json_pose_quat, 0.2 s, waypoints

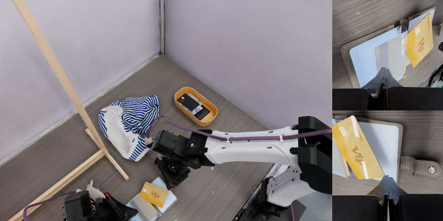R 260 -123 45, 23 33 -92, -6 -94 -35, 0. L 287 9 31, 7 -67 -74, -7 -74 66, 0. Camera 148 6 759, 38 -39 -84, -71 -70 0
{"right": {"position": [0.260, -0.123, 0.045], "rotation": [0.172, -0.978, 0.048, -0.107], "gripper": 0.000}, "left": {"position": [0.287, 0.009, 0.031], "rotation": [0.357, 0.933, -0.018, 0.046], "gripper": 0.000}}

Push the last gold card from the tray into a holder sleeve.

{"right": {"position": [0.263, -0.129, 0.039], "rotation": [0.142, -0.984, 0.047, -0.101]}, "left": {"position": [0.284, 0.013, 0.025], "rotation": [0.334, 0.941, -0.017, 0.040]}}
